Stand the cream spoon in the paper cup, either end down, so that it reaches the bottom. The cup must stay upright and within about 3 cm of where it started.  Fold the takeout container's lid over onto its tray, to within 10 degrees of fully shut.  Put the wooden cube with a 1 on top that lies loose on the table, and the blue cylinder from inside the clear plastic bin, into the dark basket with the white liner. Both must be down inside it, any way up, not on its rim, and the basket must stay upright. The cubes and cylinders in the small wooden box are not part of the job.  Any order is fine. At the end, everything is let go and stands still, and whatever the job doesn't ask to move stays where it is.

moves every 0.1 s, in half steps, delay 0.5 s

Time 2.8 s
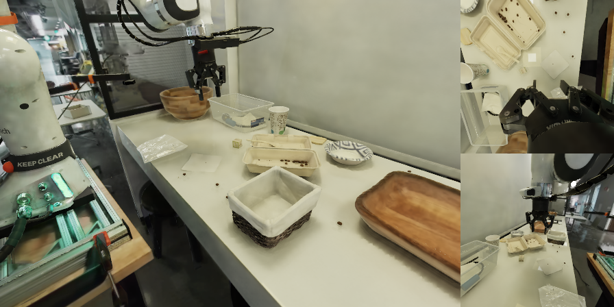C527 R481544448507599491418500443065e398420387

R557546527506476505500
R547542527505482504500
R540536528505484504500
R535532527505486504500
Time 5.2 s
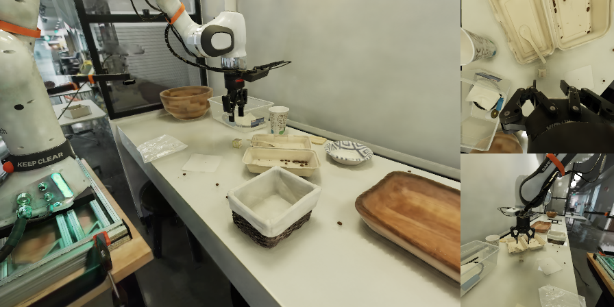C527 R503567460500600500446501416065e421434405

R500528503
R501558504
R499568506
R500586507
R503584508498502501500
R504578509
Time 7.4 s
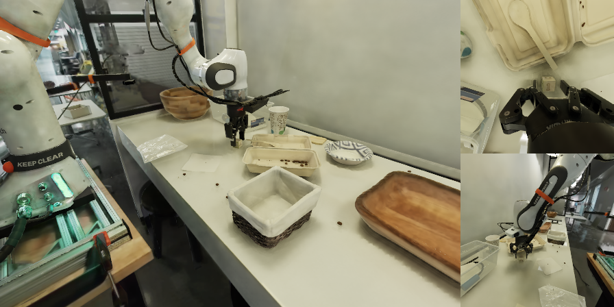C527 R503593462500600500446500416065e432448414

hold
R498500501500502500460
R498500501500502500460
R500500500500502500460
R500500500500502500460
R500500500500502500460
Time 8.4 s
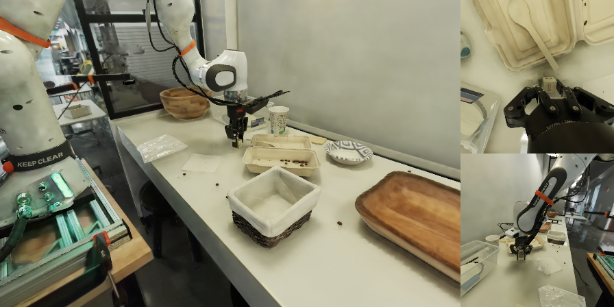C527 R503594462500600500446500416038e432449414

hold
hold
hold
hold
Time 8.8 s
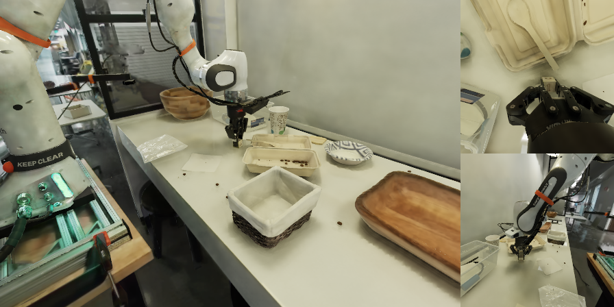C527 R503594462500600500445500416031e432448414

R500454490
R501410482500504500490
R502368466500506500490
R496340448498508501490
R484370447497506502490
R479390414495506504490
R477412385494508505490
R483438369494508505490
R485454365494506505490
R484464370495502504490
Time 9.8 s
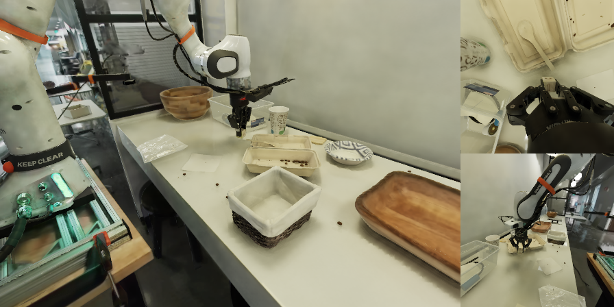C527 R507580461502600503442503418031e429442409

R478474407495498504490
R479476411495498504490
R481478410497498502490
R484478397497500502490
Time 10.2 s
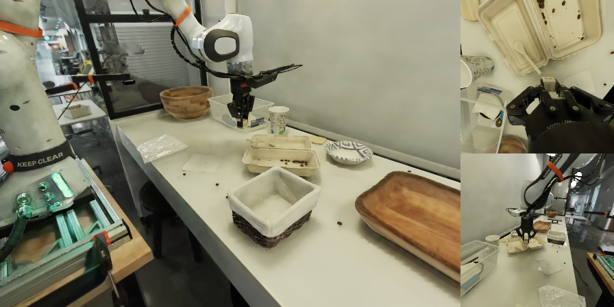C527 R509568449501600502437503422031e424434402

R486478413
R487478412
R486478411498498501490
R488478402498500501490
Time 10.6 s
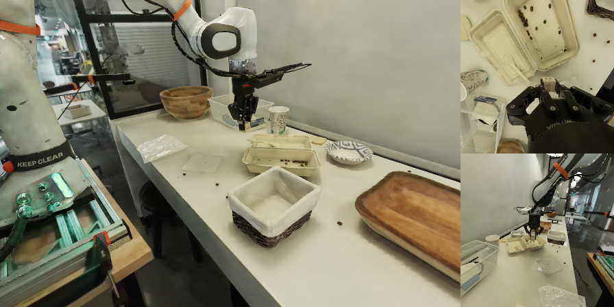C527 R509566435501600502434502425031e422431396

R486480421
R488478417
R487478415500498500490
R489478404500500500490
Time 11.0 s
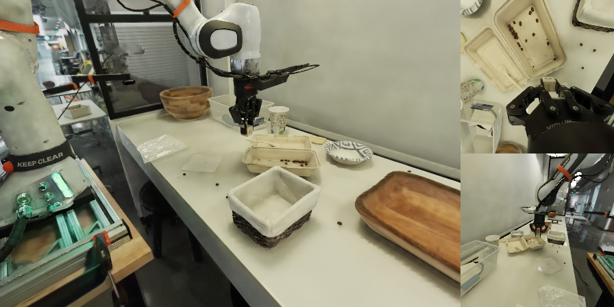C527 R511566423500600501432501427031e421429392

R486480421
R486480421500498500490
R487480418501500502490
R488478410
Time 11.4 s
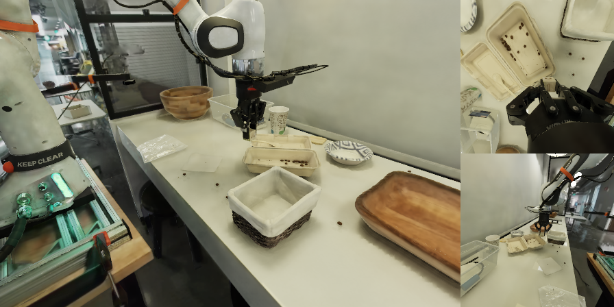C527 R512565412500600500430500429031e420428389

R487480428
R486480423501500502490
R485480422
R486480413502502503490
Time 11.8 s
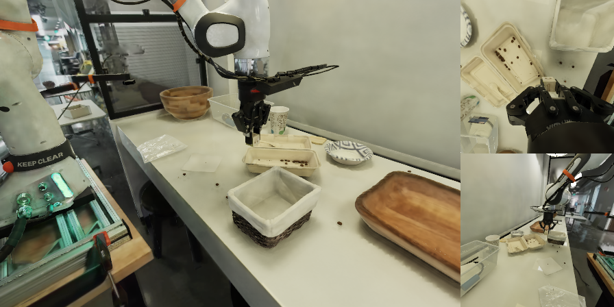C527 R513564400501600500428500431031e420427385

R483480430
R484480427
R485480426504500502490
R488480417504502502490
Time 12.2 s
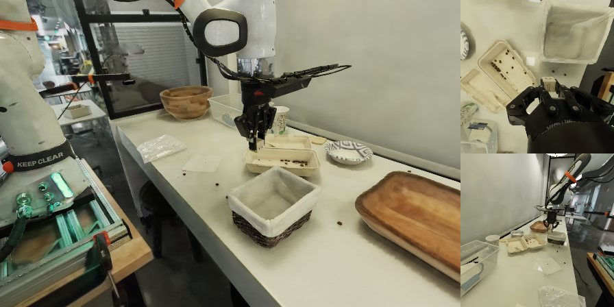C527 R515563388501600499426500433031e420427382

R487482435
R490504443
R492528449504500505490
R494544452
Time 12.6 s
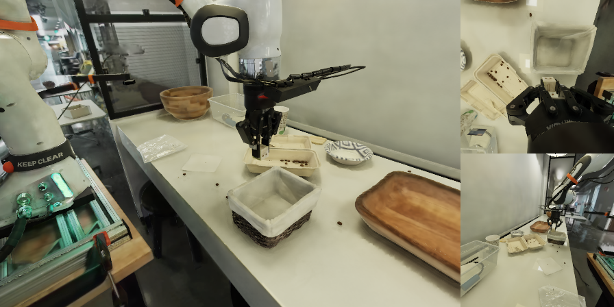C527 R516562376502600498424500435031e420427380

R497570462
R502586476
R504592489
R505576496
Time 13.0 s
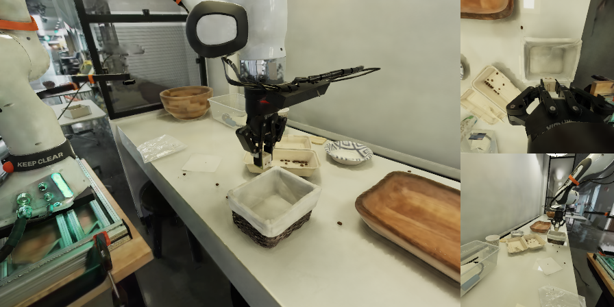C527 R516562365502600499422501437031e421427377

R506564498
R506552498
R506542498
R506536498
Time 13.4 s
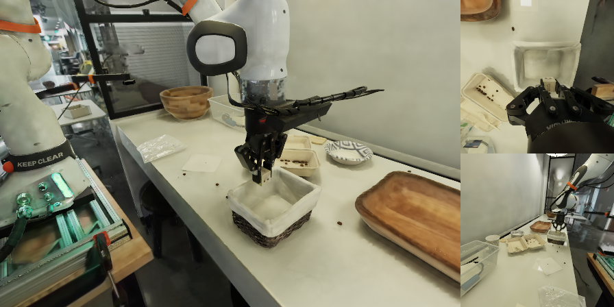C527 R515571360500600500421500439031e426430377

R506530498
R506524498
R505520496
R503518498
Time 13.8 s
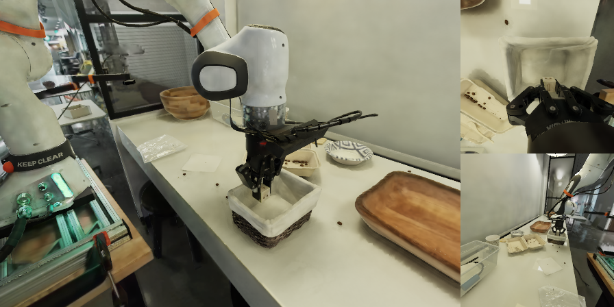C527 R514582360499600499421499439031e433435378

R503518498
R503518498
R503512498e507506485
R503506498e504502485
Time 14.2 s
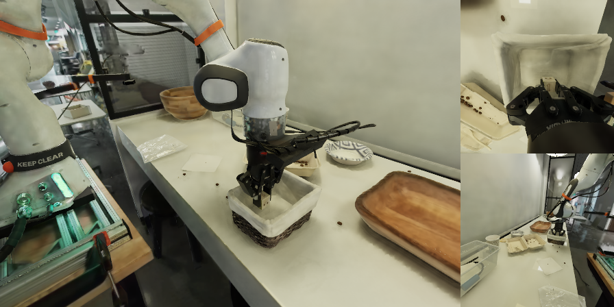C527 R515587360499600499421499439031e436438378

R502500496
R502496493
R501496494
R501496494
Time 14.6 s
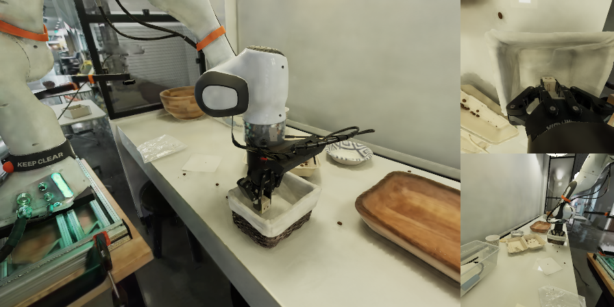C527 R515590360499600499421499439031e438440377

R499496496
R498496497
R498498497
hold
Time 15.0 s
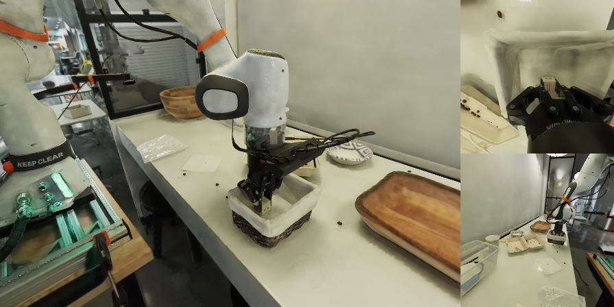C527 R515591360500600501421500439031e439440376

hold
hold
hold
hold
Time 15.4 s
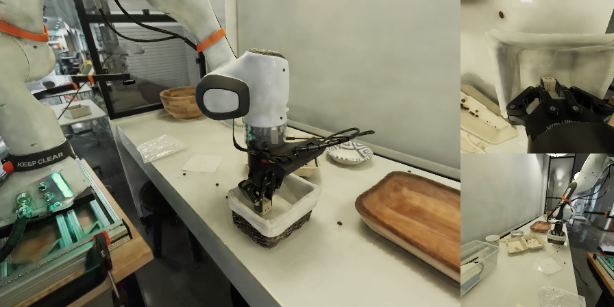C527 R515591360500600500422500437031e439440376

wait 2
R498498501500502500514
R498498501500502500512
R498498501500502500512
R498498501500502500505
hold
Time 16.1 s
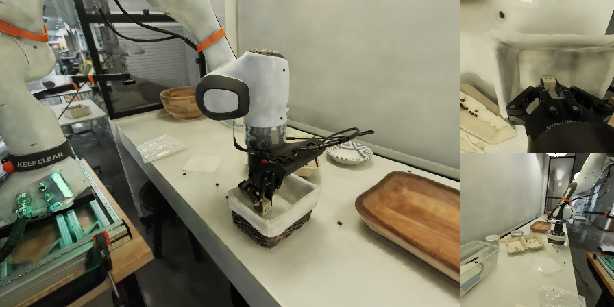C527 R515591359500600500423500437031e439440376

hold
hold
hold
hold
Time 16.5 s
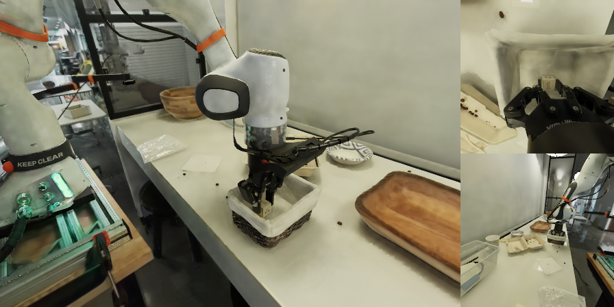C527 R515591359500600500423500437043e438440376

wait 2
R497452502
R497404502
R495364516500496500500
R491340532499492498500
R487348567498484497522
R484366593496478495522
R483416605495474496519
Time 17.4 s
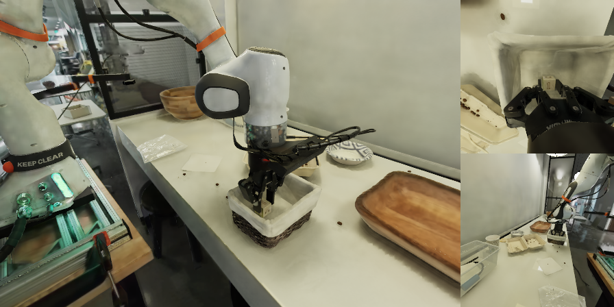C527 R516589359500600500422500437042e437439376

R486458605494472495510
R488488598494472495500
R491504569495480496500
R500510567495480494500
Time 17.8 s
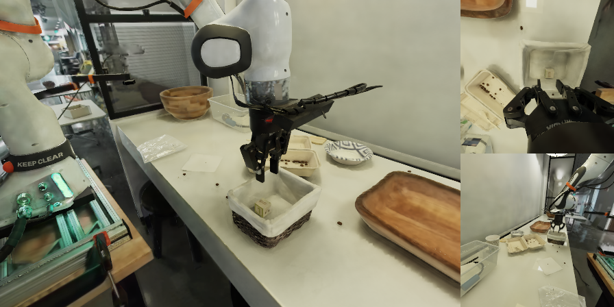C527 R518567365503600500425503434050e425430376

R507512570494478492500
R510514584494474489500
R509514573496478491500
R510516577496478491500
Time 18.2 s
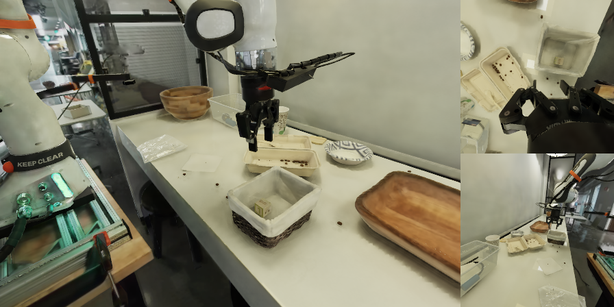C527 R516558381506600499435503424065e416425379

R513518578496476491500
R514522587494474489500
R515522571494480492500
R514526577494478492500
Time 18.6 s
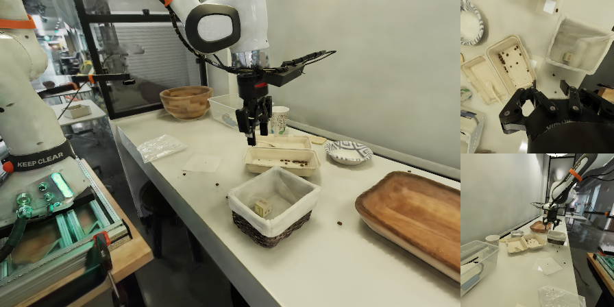C527 R516559392509600498444504417065e416425381

R517526580496476491500
R521526592496474491500
R520524575497480492500
R522524581496478491500
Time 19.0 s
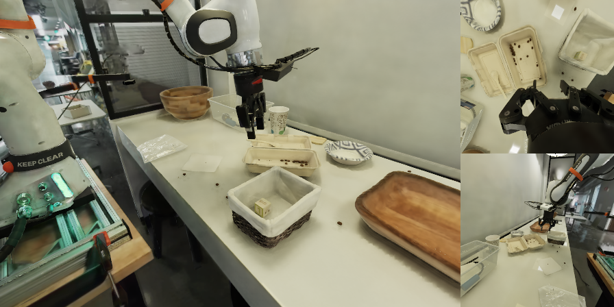C527 R516560403514599498454504411065e416425384

R526524585496476491500
R527526597494474489500
R525524581497480492500
R526526585496478491500
